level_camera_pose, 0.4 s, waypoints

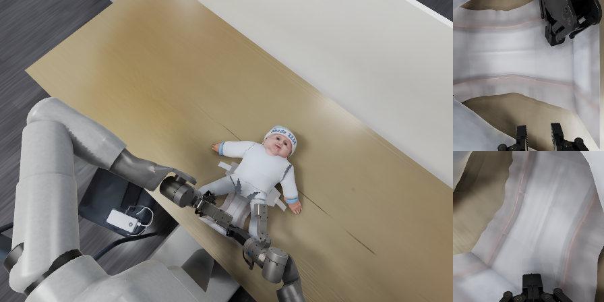R 15 922 -28, -49 78 39, 82 56 -10, 0. L -54 865 42, 31 94 -12, -52 6 -85, 24. Camera 937, 0 96 28, 100 0 0
R504731243451578539582556490000 L487716260531594488448506415024

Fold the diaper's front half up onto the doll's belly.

R504732242452579537583555489000 L487714252529594485447503415036
